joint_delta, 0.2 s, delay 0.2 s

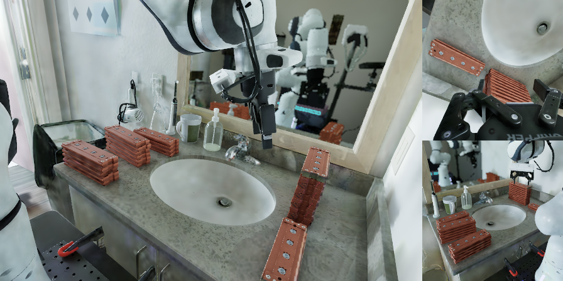R joints -24 -14 -1 -138 -12 136 38, 455 -236 209, 14 -21 -97, 83 55 0, 88. Camera -44 -374 401, 81 45 -38, 52 -85 11

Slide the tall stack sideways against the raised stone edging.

R500507500498497512505460
